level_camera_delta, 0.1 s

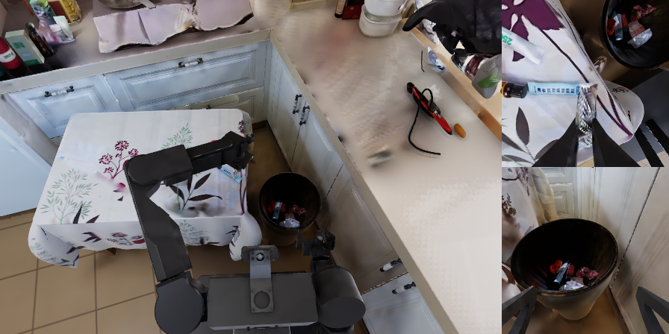R 252 1131 398, -5 34 94, 100 -1 6, 99. L -42 963 591, 3 100 2, 84 -2 -54, 12. Camera 1054, 1 85 53, 100 -1 0

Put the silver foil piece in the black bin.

R500500500500500500500 L572515501503521497488
